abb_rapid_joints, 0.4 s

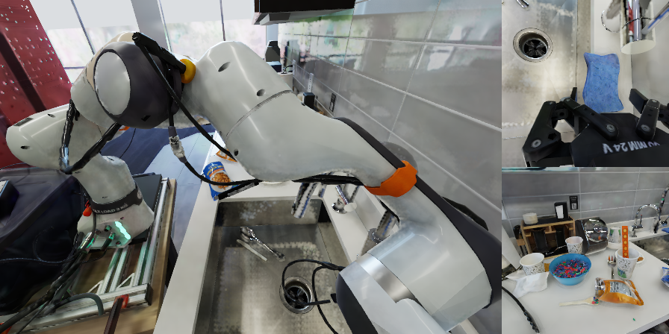R joints -29 58 -22 -76 60 116 20, 593 -421 197, 36 40 -84, 93 -20 30, 88. Camera 301 -528 715, 15 82 -55, 98 -21 -4
MoveAbsJ [-29.0,58.4,-22.0,-75.6,60.2,115.9,19.9], vmax, fine, tool0;
g_MoveTo 87.9;

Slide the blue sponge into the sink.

MoveAbsJ [-28.9,63.0,-21.7,-69.6,59.8,115.3,23.7], vmax, fine, tool0;
g_MoveTo 88.0;
